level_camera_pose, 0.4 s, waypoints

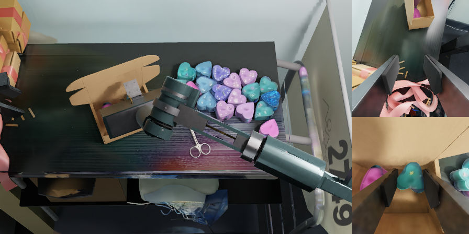R -91 908 462, -23 79 58, 93 -1 37, 36. L -315 825 416, 46 88 11, 25 -1 -97, 38. Camera 947, 0 91 42, 100 0 0
R477727365477579558593499537036 L421706354546588511525499403038

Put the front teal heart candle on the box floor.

R477729365477579558593499537048
